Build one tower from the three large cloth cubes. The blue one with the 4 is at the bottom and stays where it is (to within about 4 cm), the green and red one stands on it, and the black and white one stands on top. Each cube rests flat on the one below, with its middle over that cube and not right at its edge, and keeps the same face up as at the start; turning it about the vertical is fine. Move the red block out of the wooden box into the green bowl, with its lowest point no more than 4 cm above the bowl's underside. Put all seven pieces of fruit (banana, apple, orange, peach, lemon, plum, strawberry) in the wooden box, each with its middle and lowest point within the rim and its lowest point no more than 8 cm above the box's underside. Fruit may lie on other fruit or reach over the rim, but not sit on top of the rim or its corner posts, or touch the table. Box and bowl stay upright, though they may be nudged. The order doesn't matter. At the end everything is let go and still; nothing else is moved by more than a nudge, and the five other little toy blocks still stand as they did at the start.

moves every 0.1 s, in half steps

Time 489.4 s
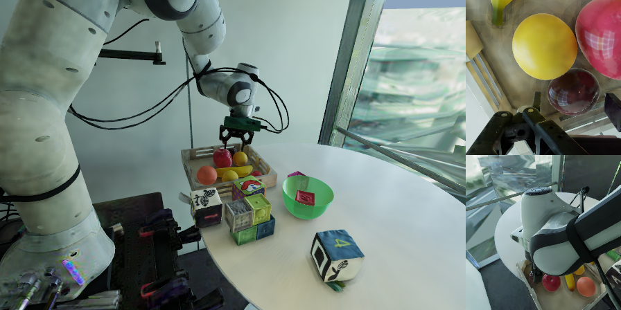C528 R503608468488599509401488501069e457476379

R520386393496482501500
R520394361496472499500
R514426334495462497519
R506452320495454495519
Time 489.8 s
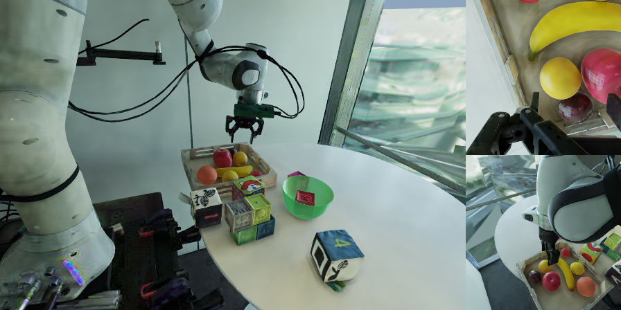C528 R511591449492599506401492490077e451465367

R500482311495450495516
R499498305494446493507
R502510308496446491500
R504514310497446488500
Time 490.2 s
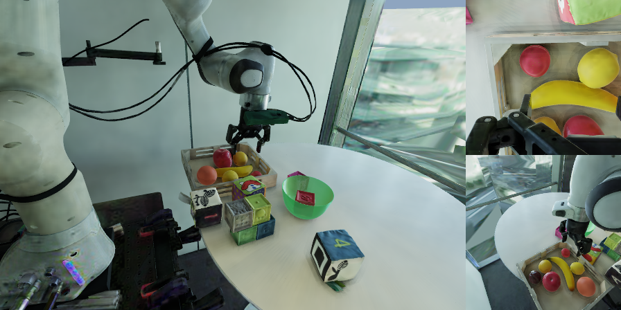C528 R514591422494600501406495466088e444458357

R505512324499452488500
R508508334500458490500
R502502372500468492500
R500498405501476494500
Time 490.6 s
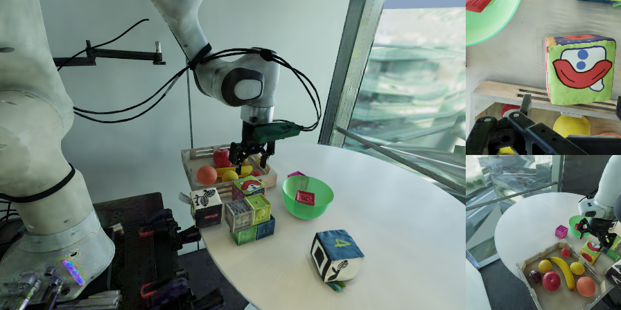C528 R516593399498600499413498450088e438454351

R496496450501484496500
R494496477501488498500
R496498491501490498500
R497498495502492500500
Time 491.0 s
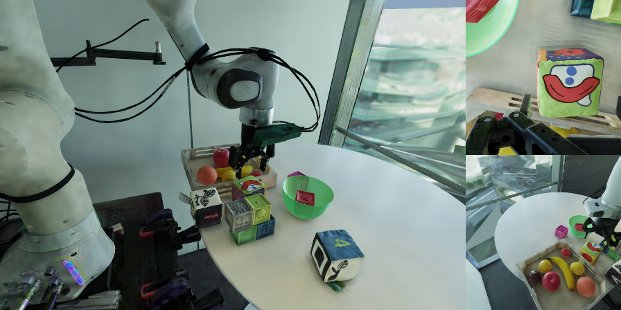C528 R515593395500600499415499447088e436453350

R499500496502494500500
R499500496
R499498496
hold
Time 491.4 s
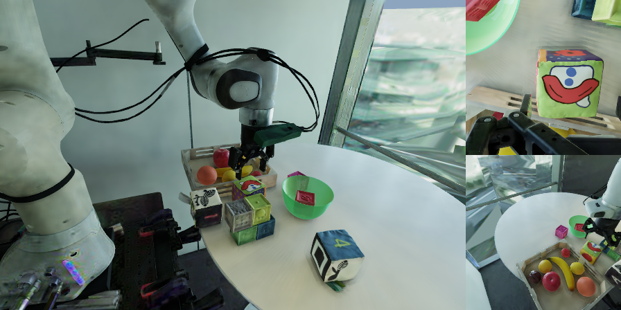C528 R515593394500600499417499445088e436453349

hold
hold
R499500504
R497500505
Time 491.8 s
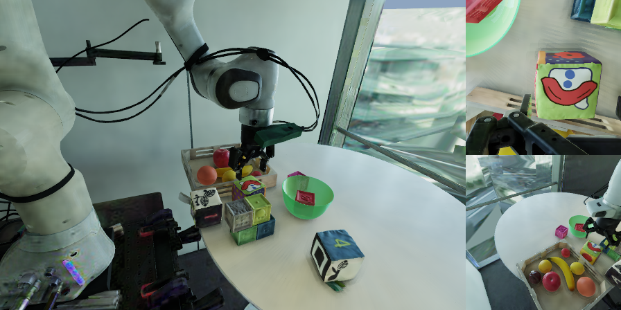C528 R515593394500600499417500445088e435453349

R497502505
R499502504
hold
hold
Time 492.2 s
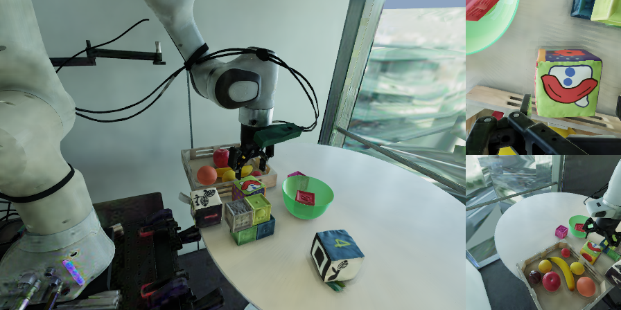C528 R515593394500600500417500445088e436453349

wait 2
R507522504
R513544509
R511566510
R508582506
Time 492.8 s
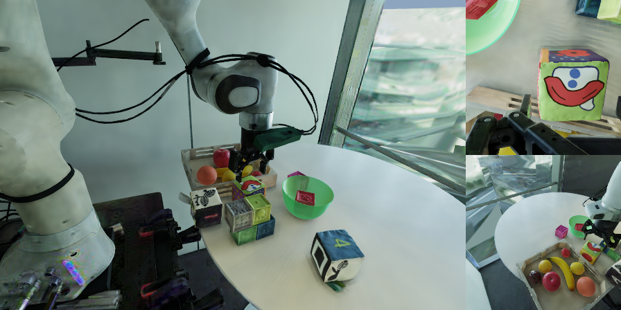C528 R515597395500600501416501445088e439454350

R507580503
R508570500
R510556498
R514546497
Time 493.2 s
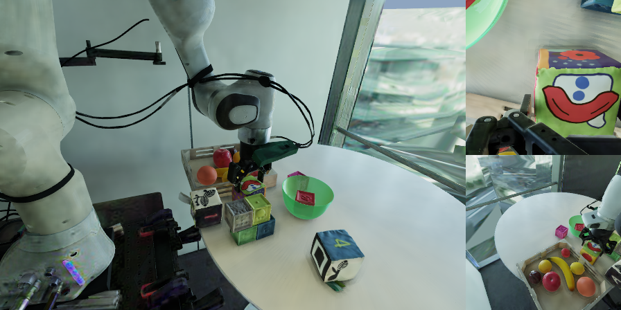C528 R515606396499600502417500444088e446457352

R509530494
R504518491
R504510493
R504508493
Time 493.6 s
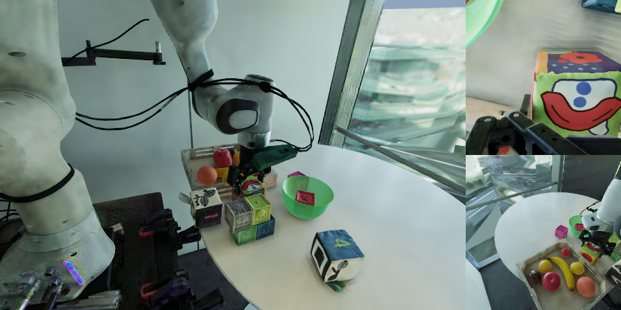C528 R514608395499600502417500444088e448458352

R504508493495502497460
R504508493495502497460
R504508493495502497460
R503508493496502499460
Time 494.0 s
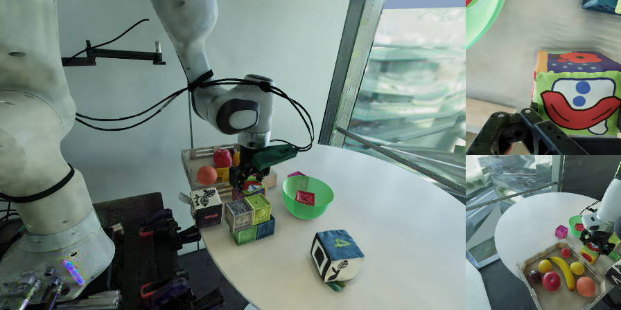C528 R515608395500600502417501445072e448458352

R503508493496502499460
R501506496496502501460
R500506498498500500460
R499506502
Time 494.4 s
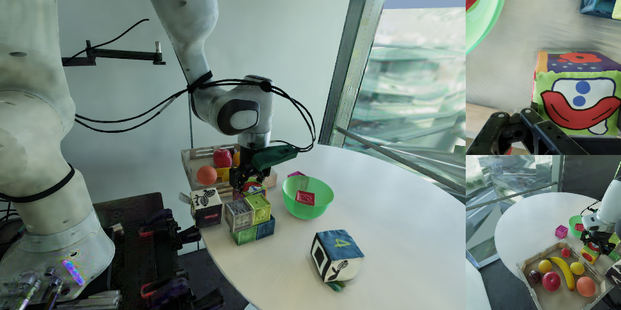C528 R515608394500600500416500446072e448458352

R499504502
R499504502
R499504502
R496478501
R491452498
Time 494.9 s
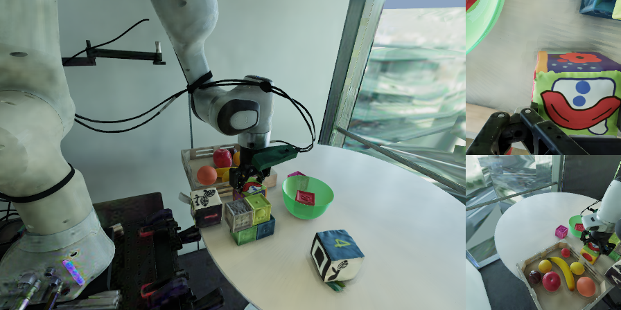C528 R515608394500600500416500445072e447458352

R496404493500502500490
R500358490500504502490
R509318479502512500490
R518296471502516500490
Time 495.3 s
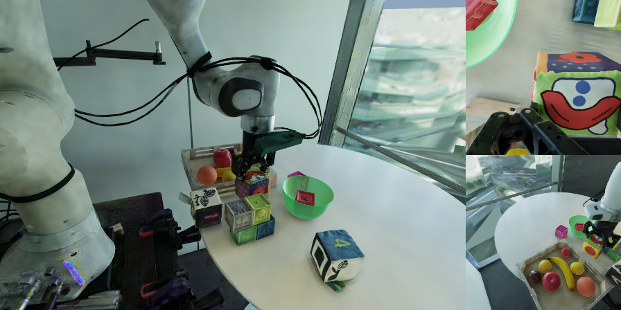C528 R517594392500600498414499449072e438454349

R535306447504522499490
R548326427504526501490
R571374403505530503490
R589416388505532505490
